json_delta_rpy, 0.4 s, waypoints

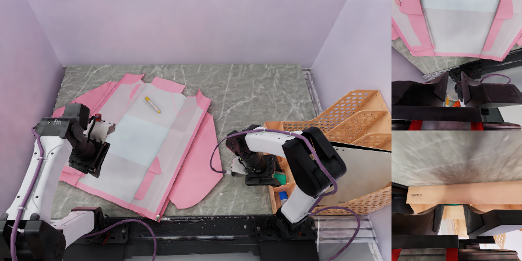R 166 -300 45, -12 -50 -85, 98 -20 -2, 52. L 153 304 155, 14 -6 -99, -34 -94 1, 34. Camera -177 8 937, 52 -3 -86, -2 -100 2

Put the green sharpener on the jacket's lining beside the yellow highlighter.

{"right": {"position": {"x": 3.6, "y": 2.7, "z": -2.1}, "rotation": {"roll": 0.8, "pitch": -0.7, "yaw": -0.2}, "grip": 0.30}, "left": {"position": {"x": -0.1, "y": 0.1, "z": -0.2}, "rotation": {"roll": 0.0, "pitch": 0.1, "yaw": 0.0}}}
